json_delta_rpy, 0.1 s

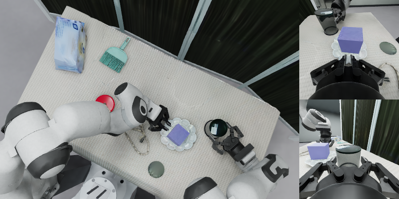R 570 -369 58, 40 91 -12, 92 -40 0, 85. L 479 -154 32, -7 -70 -71, -99 10 0, 16. Camera 342 -133 1271, 17 9 -98, 46 -89 0

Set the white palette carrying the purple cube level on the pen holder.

{"right": {"position": {"x": -0.1, "y": 0.2, "z": 0.3}}}
